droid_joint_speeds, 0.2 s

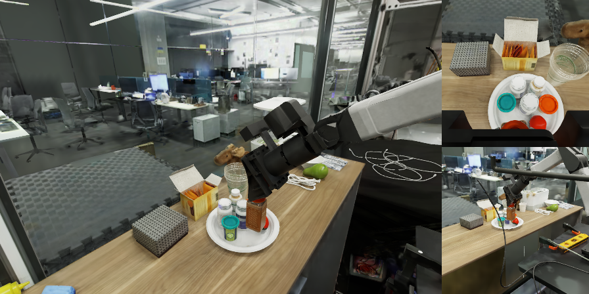R joints 2 119 89 -11 0 0, 543 19 164, 74 2 -67, 3 -100 0, 40. Camera 300 416 472, 63 -69 -36, -75 -66 -2

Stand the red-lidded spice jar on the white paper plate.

[0.00, -0.01, 0.00, -0.01, 0.00, 0.00, 1.00]
